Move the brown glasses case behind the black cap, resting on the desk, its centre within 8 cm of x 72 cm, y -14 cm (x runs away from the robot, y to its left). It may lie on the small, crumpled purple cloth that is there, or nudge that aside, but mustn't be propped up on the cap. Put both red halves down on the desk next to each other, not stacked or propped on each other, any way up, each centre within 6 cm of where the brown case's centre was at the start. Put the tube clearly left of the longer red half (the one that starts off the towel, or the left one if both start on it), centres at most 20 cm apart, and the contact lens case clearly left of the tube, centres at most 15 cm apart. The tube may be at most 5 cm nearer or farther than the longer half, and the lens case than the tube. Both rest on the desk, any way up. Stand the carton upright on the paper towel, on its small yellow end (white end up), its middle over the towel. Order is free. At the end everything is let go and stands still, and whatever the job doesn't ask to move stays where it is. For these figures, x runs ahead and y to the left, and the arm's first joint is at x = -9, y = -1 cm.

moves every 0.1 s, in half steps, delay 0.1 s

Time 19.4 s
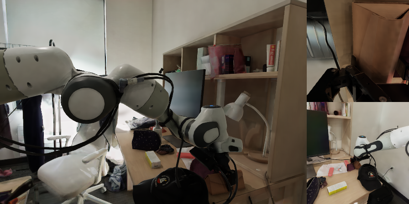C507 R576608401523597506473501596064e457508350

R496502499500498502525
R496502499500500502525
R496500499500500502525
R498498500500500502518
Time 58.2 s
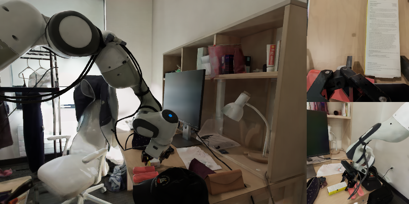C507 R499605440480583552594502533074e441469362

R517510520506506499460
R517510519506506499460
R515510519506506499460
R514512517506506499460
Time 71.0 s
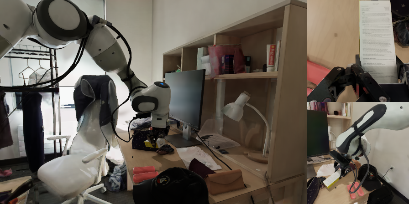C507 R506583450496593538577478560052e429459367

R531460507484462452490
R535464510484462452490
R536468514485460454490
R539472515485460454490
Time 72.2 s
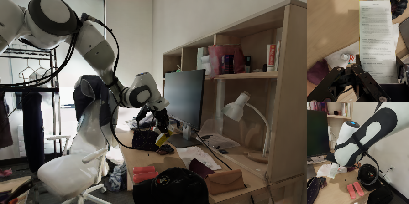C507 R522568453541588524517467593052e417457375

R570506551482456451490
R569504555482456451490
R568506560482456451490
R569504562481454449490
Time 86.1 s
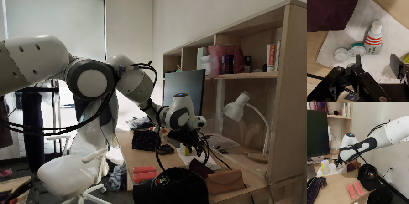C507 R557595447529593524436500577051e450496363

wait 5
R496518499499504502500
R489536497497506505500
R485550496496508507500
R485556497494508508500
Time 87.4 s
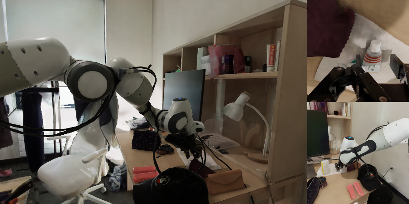C507 R553602445525595519438500579051e450498364

R521526518
R518524516
R518522514
R513516511
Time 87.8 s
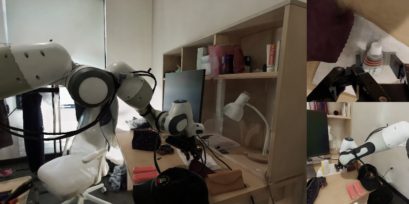C507 R553605445525595519438500579051e450501365

R508510508
R505504505
R503500503
R503502503501502498460
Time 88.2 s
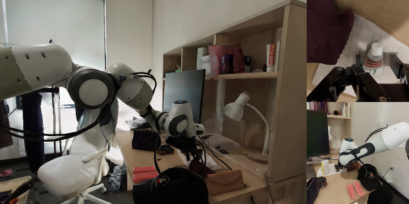C507 R554605445525595519439500579051e450502365

R503502503501502498460
R503502505501502498460
R503500505501502498461
R503500505501502498471
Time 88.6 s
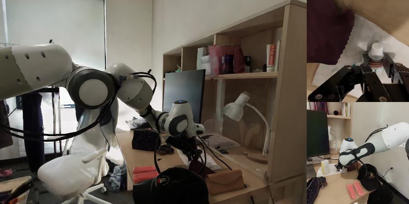C507 R554605445525595519439500579025e450502365

R503500505501502498480
R503502503501502498482
R501502504500500500482
R500502502500500500482
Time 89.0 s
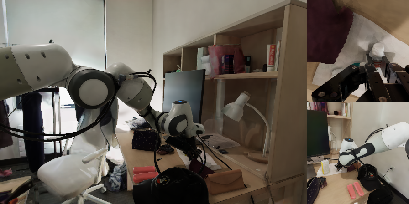C507 R554605446526595519439500580018e450502365

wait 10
R502472500500502500490
R502442500500506500490
R481408498500512500490
R457380494498516500490
R421402488497514503490
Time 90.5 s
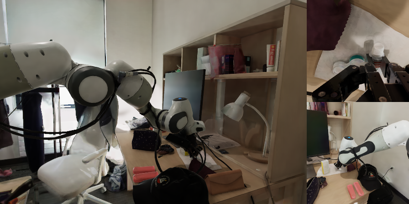C507 R555599447527594520442500582018e449498365

R392430481497514503490
R376462473497512503490
R397484465497508503490
R396490462497508503490
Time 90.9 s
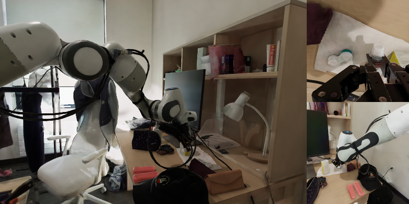C507 R547590449528594518447499585018e445484366

R396486462496508501490
R387482466496510501490
R407480471496506501490
R401476473498506499490
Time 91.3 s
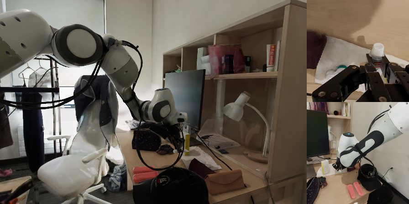C507 R533591447528595516452499588018e439474367

R398476471498506499490
R390478469498508499490
R407480473
R403478474498506499490
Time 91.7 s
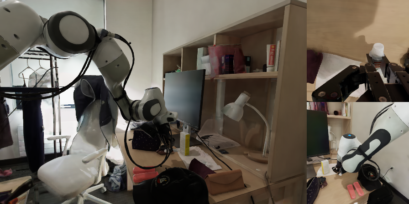C507 R523590446528595515455499590018e434467369

R401478473498506499490
R391478473500506498490
R409480475
R406478476500504498490
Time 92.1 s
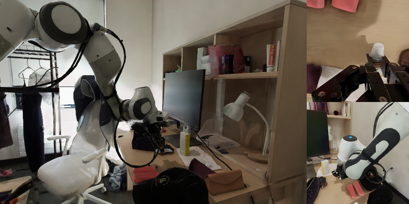C507 R510590445529595513460500592018e426460370

R403478474500506498490
R393478475500506498490
R410480479
R406486478500504500490
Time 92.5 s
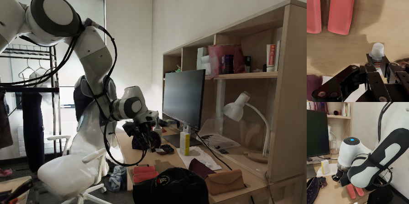C507 R498589444530595511464500593018e419456371

R404494476500506498490
R404500476500508498490
R410522479
R424536484
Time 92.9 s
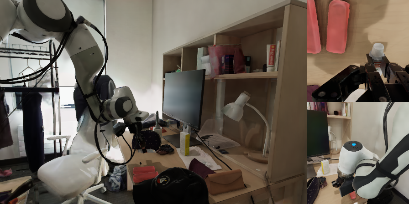C507 R487590443531595510468501595018e413453373

R444538483
R468542485
R483542490
R490540492
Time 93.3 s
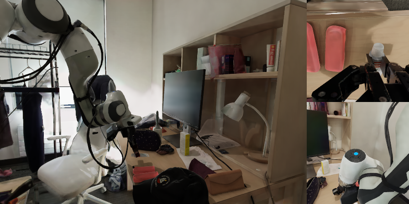C507 R479595442531595509470501595018e409453376

R491536496
R490530500
R491520504
R493516506
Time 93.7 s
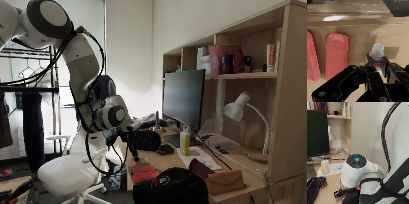C507 R479601440531595509470501595018e410456378

R495516505
R496516507
R496518507
R496518507
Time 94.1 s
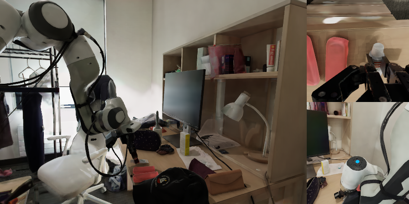C507 R479603440531595509470501595018e410457379

R496514507
R496510507
R496506509
R496502509
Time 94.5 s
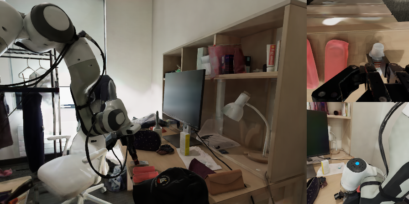C507 R479604440531595509470501595018e410459380

R496502507
R497502503
hold
hold
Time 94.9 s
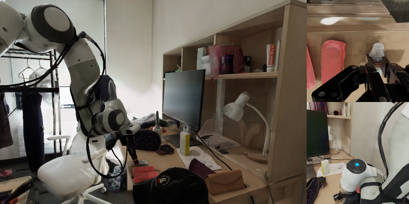C507 R478605441531595510468501595018e410459380

hold
hold
R500498500500500500524
R500498500500500500524
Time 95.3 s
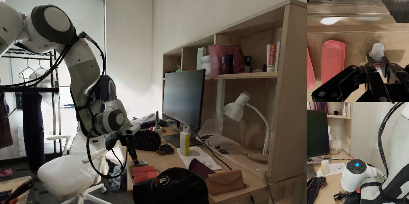C507 R478605441531595510468501595018e410459380

R500498500500500500524
R500496500500500500516
R500468500500502498507
R500440500501506496500
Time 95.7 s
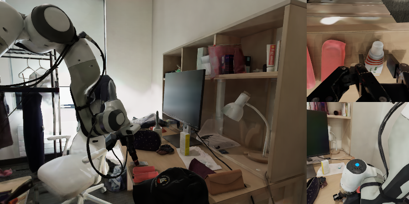C507 R478605441531594510468501595042e410459380

R514404499502510489507
R524376496503514487507
R543400490501514487505
R557434482500514490500
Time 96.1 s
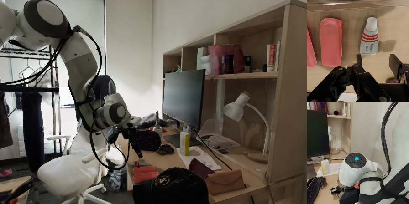C507 R484593444539592512472500596049e406456380

R571470479498514492500
R556492478495510497500
R565502488497508497500
R575508496497508495500
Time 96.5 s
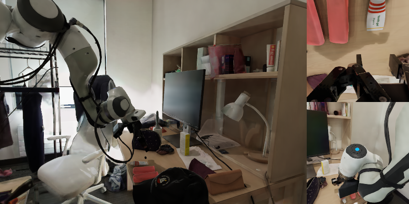C507 R493586443544589511477499597049e405454378

R591510501498510492500
R572512501497508495500
R577514504497510495500
R582514507499510494500
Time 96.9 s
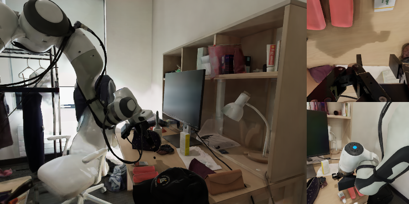C507 R504586442548587510480500598049e408458380

R594512506499512494500
R575512504499510496500
R579512503499510496500
R583514504501512496500
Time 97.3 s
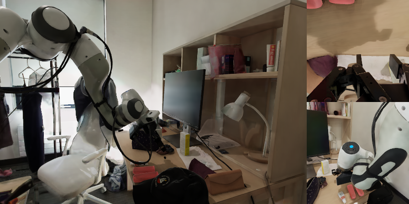C507 R515586443552585509483500599049e412463382

R594514506501512494500
R573514505499510496500
R578516506499510496500
R582516507501512496500
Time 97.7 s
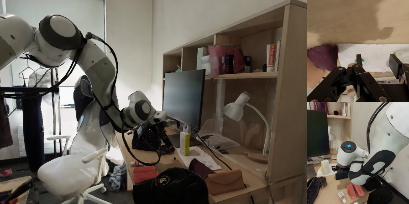C507 R527586444556582508486500599049e417469384

R595514508501514496500
R577514504501512498500
R581516505501512496500
R586520506501512496500
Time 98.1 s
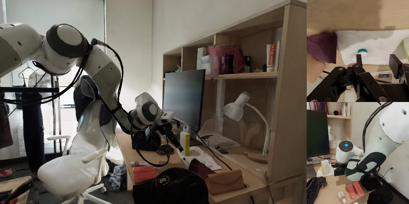C507 R538586444560580506490500599049e421475385

R596522507501512496500
R576522506501510498500
R578526508501510496500
R574530507503510497500
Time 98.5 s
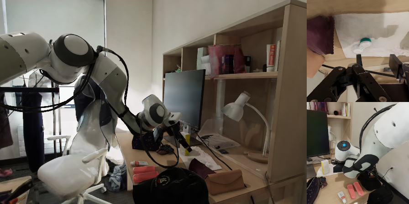C507 R549587445563577505493499600049e426483385

R574530509503510497500
R569528506503510497500
R557524505502510500500
R546524503502508500500
